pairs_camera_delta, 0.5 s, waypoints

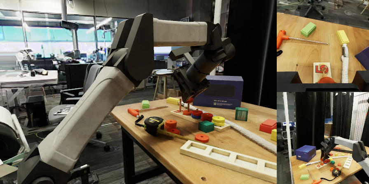R 180 25 652, -25 46 85, 84 -34 43, 33. Camera 234, -2 -98 -20

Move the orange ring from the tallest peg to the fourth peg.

position x=+1 y=+11 z=-1 rotation rx=-1.8 ry=+0.3 rz=+1.3 grip=-14
